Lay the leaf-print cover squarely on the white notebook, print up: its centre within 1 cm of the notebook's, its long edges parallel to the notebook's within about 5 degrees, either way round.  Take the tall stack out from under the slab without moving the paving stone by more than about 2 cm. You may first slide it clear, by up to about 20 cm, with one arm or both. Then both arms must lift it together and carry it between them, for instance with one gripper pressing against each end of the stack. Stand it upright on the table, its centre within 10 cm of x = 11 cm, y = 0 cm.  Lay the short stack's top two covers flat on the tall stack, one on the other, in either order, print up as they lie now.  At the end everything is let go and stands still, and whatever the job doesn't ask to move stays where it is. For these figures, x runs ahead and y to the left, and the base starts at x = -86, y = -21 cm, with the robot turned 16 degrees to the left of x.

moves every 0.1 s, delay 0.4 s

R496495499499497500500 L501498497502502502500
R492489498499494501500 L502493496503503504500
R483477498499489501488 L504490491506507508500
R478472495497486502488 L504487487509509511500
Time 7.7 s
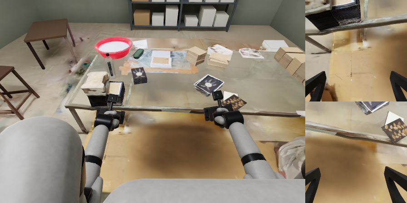C546 R584656385511565575598479503089e576604268 L445660383488568573597522496089e455604266

R470463494496481502481 L505485480512512514500
R467456493496477502488 L507484476512513516500
R465448495497476502480 L508484475513514517500e486501462
R466448495496476501487 L509482476513514516500e488499464
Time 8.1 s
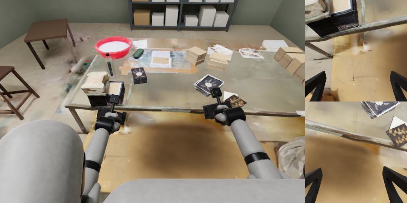C546 R579650385503567574597480513080e579603267 L448657381489562578595528490089e453605262

R464450494496476501480 L510483475513515515495
R465449494496476502488 L509482476513515516495
R465449494496476502480 L508481477514514517500
R465449494496476501487 L509480478514514517500e491494476
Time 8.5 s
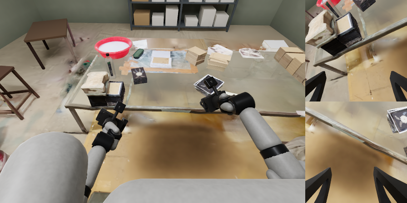C546 R565633382479571568589486543054e590596268 L452649373494544589584550481089e446605248

R464448494496476501480 L510480477513514517500e496496476
R465447495496477502488 L511481477513514515500
R471454496497480502488 L513482477513515515500
R476461496498483501495 L510480477514515516500e494494483
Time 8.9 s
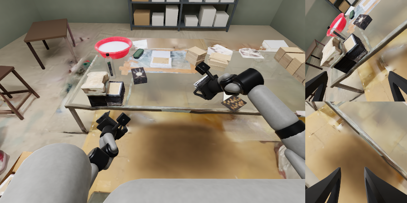C546 R549614380456573552570492571028e599583276 L457642364506526596566571477084e440603237

R483474496498488501492 L511478478514515517495e500497483
R487481498498491501500 L512481477514514515495
R494491498499495501500 L514481477514514514495
R496496498 L512480477514515516500e497495489
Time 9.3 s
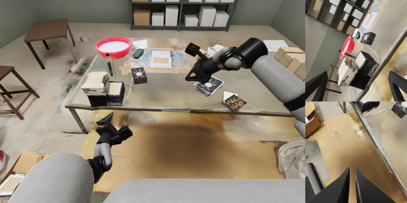C546 R535596378441574532545497589005e601569286 L462635354522511597544588480084e437600230

R499499498 L511481480512513514500e504500489
L510484483511511511500
L509488487508508507500
L504490492506506506500e510505494
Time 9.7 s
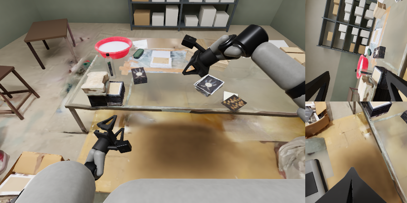C546 R531590377438575525537499593000e601563290 L466628345541499591520598492078e435598225

L502494497503503503500e510506496
L500496500
L500497501
L501497501
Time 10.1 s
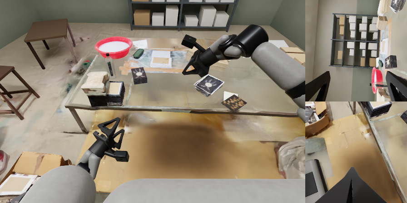C546 R531590377438575525536499593000e601563290 L470623339554495584505600503077e435597222

L501498501
L500497501
L499498501
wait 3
R500507500e500507501 L500507500e501507500
R500514500e500514501 L500514500e501514500
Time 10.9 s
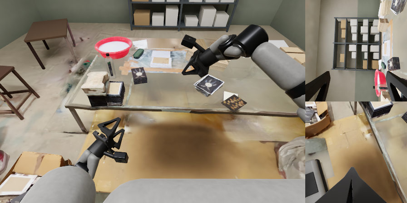C546 R531590377438574524536499593000e601563289 L470621338555494583504600504077e438599221

R501520500e500518501 L500519500e498520499
R499520500e501520503 L499516501e489521499
R499518501e503520504 L497514502e475519499
R500511501e505514506 L498508503e458510497
R501507501e505510506 L499506501e452505496
R501510501e505513506 L501510500e455509496
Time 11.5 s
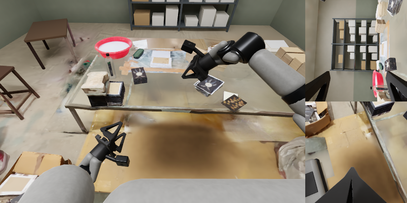C546 R531595377438574524536500593000e600567288 L471627337556496583503600503077e445603221

R501508501e505511506 L500507500e455507496
R501506502e505509506 L501507500e459506497
R501509502e505512506 L500510500e463510497
R500507502e505510506 L500508500e463508497
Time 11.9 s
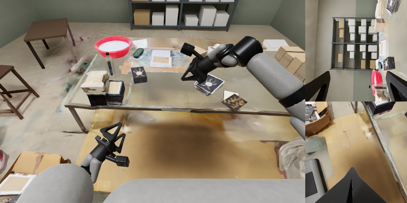C545 R529596376437574524535500594000e598568287 L469628337555495583504600503077e448604221

R501505501e505508506 L499505501e455503496
R501511501e505514506 L501512498e456509496
R502517502e504518505 L500518499e470518497
R502514501e505515505 L499513500e463512497
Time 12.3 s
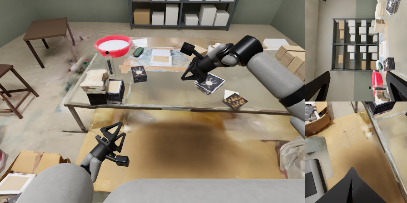C546 R524594379437574524535500593000e593566290 L464626341556495583503600504077e442603224

R502510501e505511506 L499508500e457506497
R501511501e505513506 L500511500e460509497
R501509501e505511506 L500508500e460507497
R501515501e505516505 L500514499e463514497
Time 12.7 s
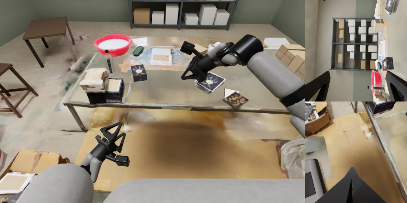C545 R531594377437574525536499593000e599567288 L470627338556495583504600504077e447604222

R501510501e504511505 L500510499e468511497
R502514501e505515506 L499513500e461512496
R501511501e506513506 L500508501e450507496
R501508501e505510506 L501507500e453505496
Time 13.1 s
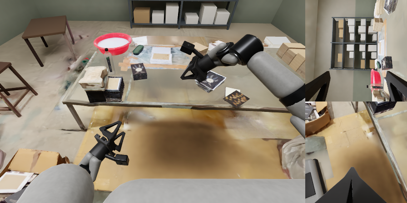C545 R529596377437574524535500594000e598569289 L469628339555495583503600504077e445604222

R501511501e505513506 L501510500e457509496
R501509501e505511506 L500507500e458507496
R501507501e505509506 L501507499e462507497
R501510501e505511506 L501510499e466510497
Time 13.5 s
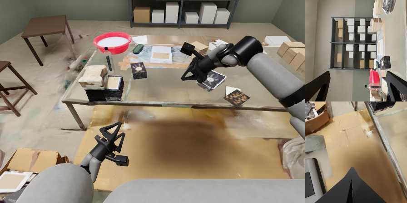C546 R530597376437574523534500594000e600570288 L470629337554495584503600503077e449606220

R501515502e504517506 L500514500e466516497
R502513502e505515506 L499512500e458511496
R501510501e505512506 L499508500e452506495
R501512501e505513506 L500510500e455509496
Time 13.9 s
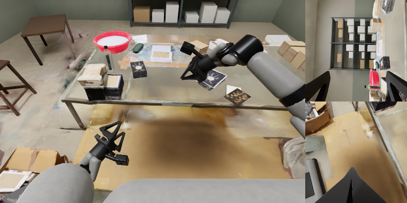C546 R528592378437574524535500594000e597565289 L468624339556495583503600504077e444601223

R501510501e506511506 L500508500e456507496
R500508501e505510506 L501507499e460507496
R501509501e505512506 L501510499e463510497
R501507501e505510506 L501508500e464508497
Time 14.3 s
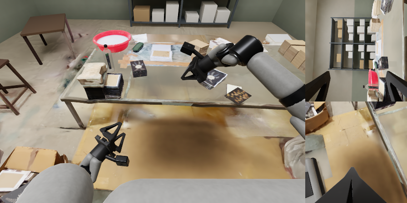C545 R530594377437574524535500594000e598566289 L469626339555495583504600504077e448603222

R501506500e506508506 L500506501e456504496
R500503501e506506507 L499501501e445499495
R500502501e506506507 Le443498494
Re506505507 Le443498494
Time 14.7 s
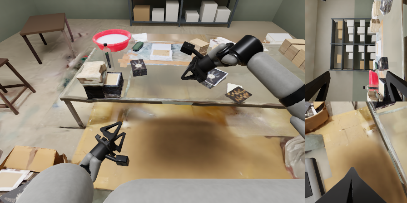C546 R528596375437574523534500594000e598568287 L469628335555495584503600504077e449605219

R500502501e506505507 Le443498494
R500502501e506505507 Le443498494
Re506505507 Le443498494
Re507505507 Le444498493
Re507505507 Le444498493
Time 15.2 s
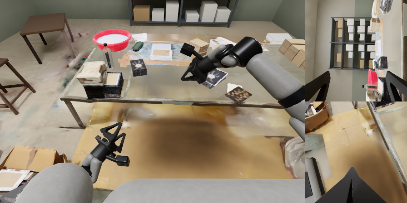C546 R528597375437574523534500594000e598569287 L469628336554495584504600504077e451606219

Re507506506 Le444498493
Re507506506 Le444498493
R501510500e506513506 L502511498e457509495
R502519499e505518504 L501518499e470517496
R500514498e506515505 L499510502500498498500e459510495
R500507499e506510505 L498505501e453504495
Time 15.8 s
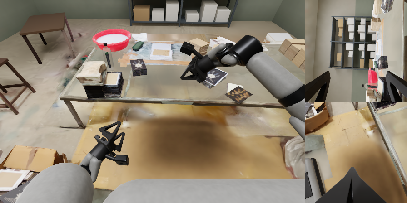C546 R527595375436574523533499594000e598569287 L468627336554494584504600505077e448605219

R500509499e506512506 L499507501e455507495
R500508499e506510506 L499504501e456505495
R500513500e505515505 L500511500e459511495
R501508500e505511505 L501507500e463508496
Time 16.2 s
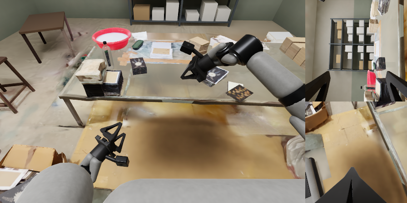C545 R530594379437574525535499593000e599567290 L470628340556495582503600504077e448604224

R500511499e506514505 L499509502501498498500e456509495
R499509499e506512506 L498505502e446504494
R500506500e506510506 L498504502e445501494
R501509501e505512505 L501511500e454505496
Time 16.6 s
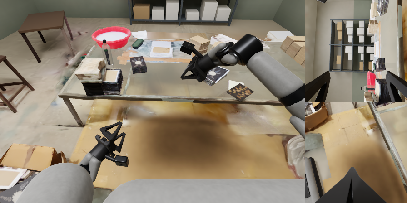C545 R530593378437574524535499594000e599566289 L471625339557495582503600504077e449603223

R503516500e504516503 L501516500e467511497
R502520500e504521503 L501519500e470515497
R501523499e502523503 L501522499e477518497
R500521499e503521503 L500519500e475516497
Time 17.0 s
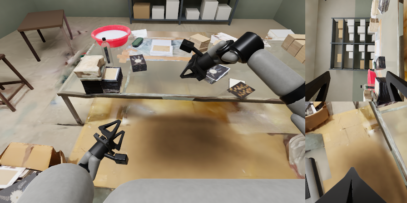C546 R524591377436573523534500594000e595565289 L465623339555493583504600506077e441601221

R500522499e503522503 L500520500e471517497
R500521499e504522504 L499519501e466516497
R499514499e504517504 L499513501e461509497
R499514499e503517504 L501514501e466511498
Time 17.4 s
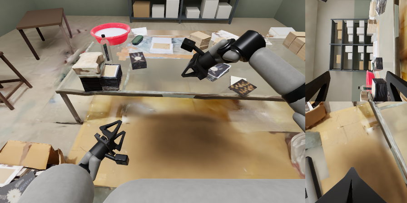C545 R524592376437574524534499594000e594565289 L464624337555494583503600505077e440602220

R499515499e503517504 L501515500e470512498
R499519499e503520504 L501519500e472516497
R500520499e503521503 L500519501e470516497
R500515499e504516504 L499512501e465509497
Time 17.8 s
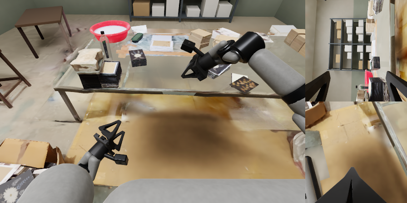C546 R530598373437574524535499594000e599571285 L469630334556494583503600505077e445608217

R499515499e503516503 L501513500e470510498
R499514500e503516504 L501515500e475512497
R500517500e503520504 L500517501e469514497
R500514499e504516504 L499513501e464509497
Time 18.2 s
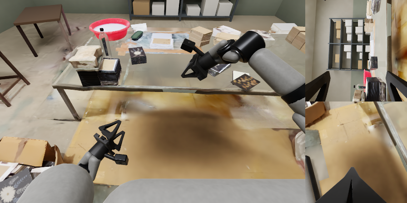C545 R529592374437574525536499593000e598566286 L468625336556494583503600505077e442603219

R500515499e504517503 L501514500e469511498
R500514500e503517503 L501515500e472512498
R500518499e504520504 L499516502e465513497
R498514498e504516504 L499512502e460508497
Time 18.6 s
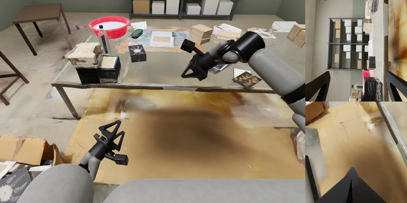C546 R530593378437574524535499594000e599566290 L469625339555494583503600505077e445603222

R500514499e504517504 L502514500e466510497
R500514500e503517504 L501515500e471512497
R500518500e503520504 L500518501e473516498
R501522500e503522502 L501523499e479518498
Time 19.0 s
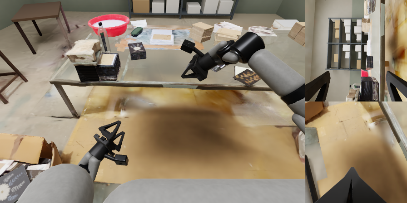C546 R532594375437574524535499594000e602566288 L471626336555494583503600505077e448603219

R501521500e503521503 L500520500e477517498
R500522499e503523503 L500520501e472517498
R500515499e503517503 L499513502e467509497
R499509499e504511504 L498507501e463504497
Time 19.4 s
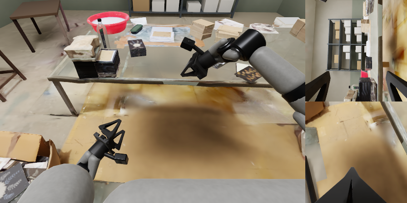C546 R529593373437574525536499593000e598567285 L469626336557494582503600505077e441604219

R499504499e504506504 L499503501e465500497
R499503499e504505504 L500501501e464498497
R499503499e504506504 L499501502e461498497
R500503500e503506504 L500503500e467500498
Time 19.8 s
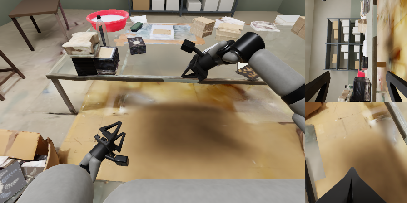C545 R532591377438574524536499593000e601564289 L471624338556494583504600505077e447601221

R501503500e503505503 L501504500e477501498
R501503500e503504503 L501503500e477500498
R501503500e503504503 L500502500e475499498
R501503500e503504503 L499502501e472499498
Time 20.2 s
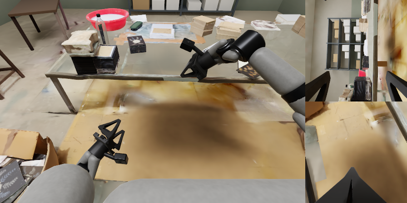C547 R528595373437574524535500594000e598568286 L468627336556493583503600506077e442605218

R501504499e503505503 L499502501e470499498
R501504499e504505503 L499503501e469499497
R500504499e504505503 L499502501e467499497
R500503500e504505504 L498502501e464498497
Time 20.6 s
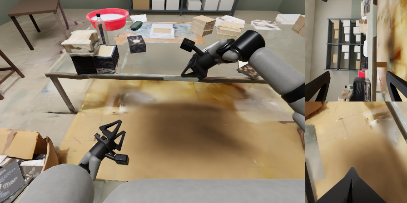C547 R529595374437574524535499594000e598568286 L469627335556493582504600505077e443606218

Re504505504 L498500501e462497497
Re503504504 Le468498498
Re503502503 Le478498498
Re503500502 Le479497498
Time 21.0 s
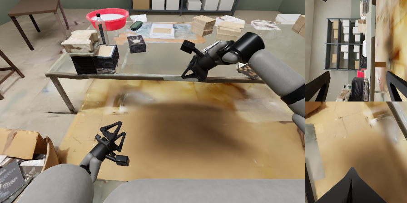C547 R529597374438574524535499593000e598569286 L469629335556494583504600505077e445607218

Re503500502 Le479497498
Le481498498
R501502499 Le483499499
Le484500499
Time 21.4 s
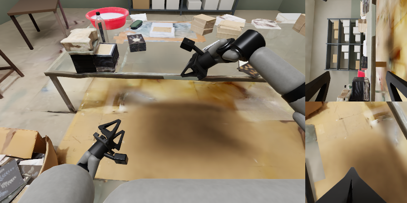C546 R527594378437574524535499594000e597568290 L467627339556494583503600505077e440604222

Le485500499
Le485500499
Le485500499
Le485501499
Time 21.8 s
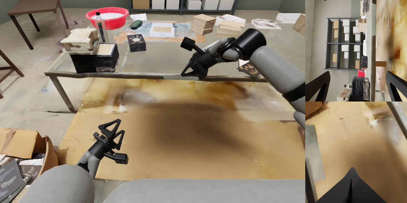C546 R527594378437574524535500594000e597567290 L467626339556494583504600505077e438604222

Le485501499
Le485501499
Le485501499
Le485501499
Le485501499
Le485501499
B505498503
B510497506
B515496508
B518495509
B519494509
B519494509
B519493509
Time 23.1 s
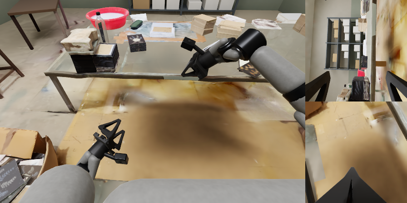C546 R527594378437574524535500594000e597567291 L467626340555494583504600505077e438603222

B518493509
B518493509
B518494510
B519494510
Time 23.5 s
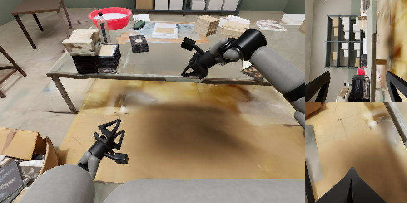C545 R529590378437574523535500594000e599563290 L469622339555494583504600505077e441599221

B519494509
B519494509
B519494509
B519494509
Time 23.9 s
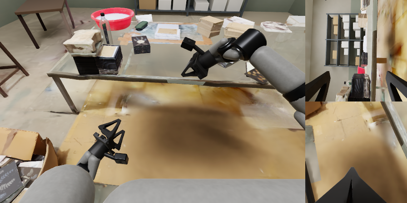C545 R528590375437574524535500594000e598564287 L467622337555494583504600505077e439600219

B519494509
B519493509
B519493509
B518493509
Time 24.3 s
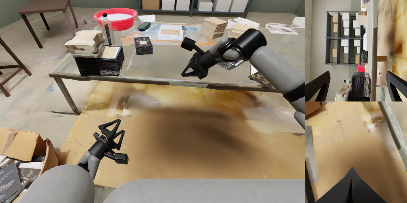C545 R531591377437574525537500593000e600564288 L470623339557494582504600505077e440600222

B518494509
B518494509
B519494509
B519494509
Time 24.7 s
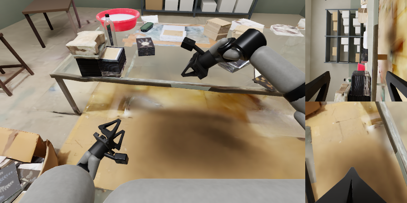C546 R531592377437574523534500594000e602565289 L471624338555494583504600505077e444602220

B519493509
B519493510
B519493510
B519494509
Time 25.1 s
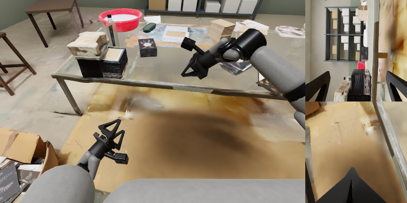C545 R530591378437574524535500594000e601564291 L470623339555494583504600505077e442600222

B519494509
B518494509
B518494509
B518494509
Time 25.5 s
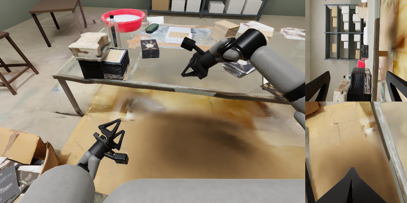C546 R529591376437574523534500594000e600564289 L469622337554494584504600505077e442600220

B518494509
B519493510
B519493510
B519493509
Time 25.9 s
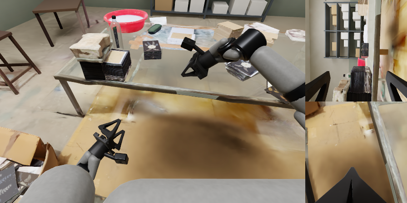C546 R529593379437574524536500593000e599566291 L469625341556494583504600505077e439602224

B519493509
B519494509
B518494509
B518494509
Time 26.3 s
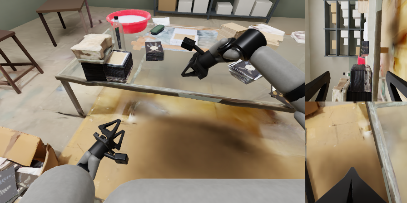C545 R528590378437574523534500594000e599563291 L468622339555494584504600505077e440599221

B518494509
B518493509
B519493509
B519493509
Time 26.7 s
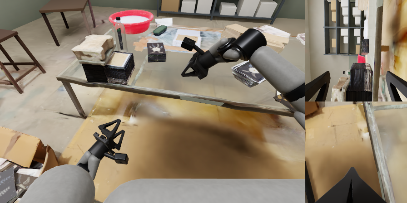C545 R528592376437574523534500594000e598565290 L468623337555494584504600505077e440601220

B519494509
B519494510
B518494510
B518494509
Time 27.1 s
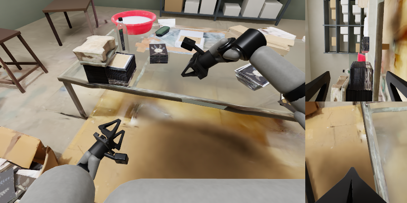C545 R533593374437574524536500593000e602566286 L473625336556494583504600505077e443602219

B518493509
B518493509
B519493509
B519493509
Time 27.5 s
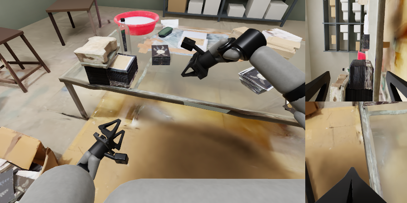C545 R527590377437574524535500594000e597563290 L467622339555494583504600505077e438599221

B519494509
B519494509
B518494510
B518494510
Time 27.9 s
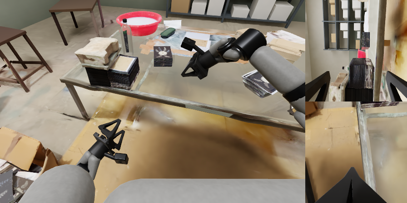C545 R531591377437574524535500594000e601564290 L470623339555494583504600505077e442600221

B518493509
B518493509
B519493509
B519494509
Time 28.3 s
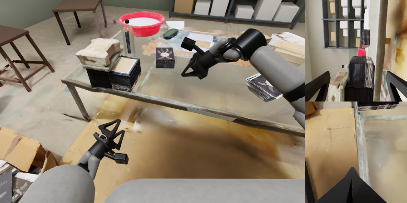C545 R531590376437574524535500594000e601563288 L470622338555494583504600505077e442599220

B519494509
B519494509
B518494509
B518494509
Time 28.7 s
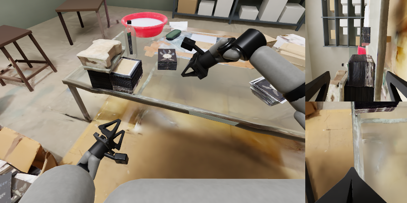C545 R532591376437574524536500593000e601564288 L471623338556494583504600505077e442600221

B518494509
B518494509
B519494510
B519494510
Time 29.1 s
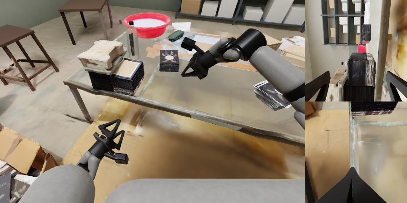C546 R528593375437574524535500594000e598567288 L468625337555494583504600505077e440603219

B519494509
B519494509
B519494509
B519495509
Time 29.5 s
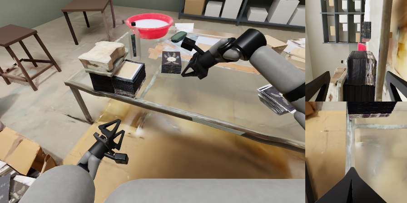C545 R528589377437574523534500594000e599562291 L468620338554494584504600505077e442598220

B519495509
B519495509
B519495509
B519495509
